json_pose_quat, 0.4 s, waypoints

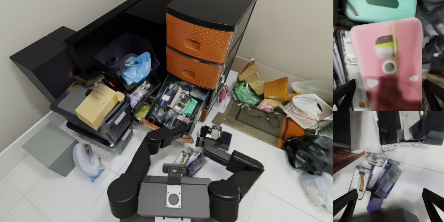R 401 -232 299, 30 -8 -95, -26 -97 0, 94. L 601 -70 221, 53 1 -85, -37 -90 -23, 98. Camera -103 17 1449, 57 3 -82, 4 -100 -1
{"right": {"position": [0.401, -0.232, 0.299], "rotation": [0.019, 0.980, -0.127, 0.154], "gripper": 0.094}, "left": {"position": [0.601, -0.070, 0.221], "rotation": [0.064, -0.938, 0.213, -0.267], "gripper": 0.098}}

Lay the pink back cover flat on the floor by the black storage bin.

{"right": {"position": [0.402, -0.232, 0.299]}, "left": {"gripper": 0.060}}
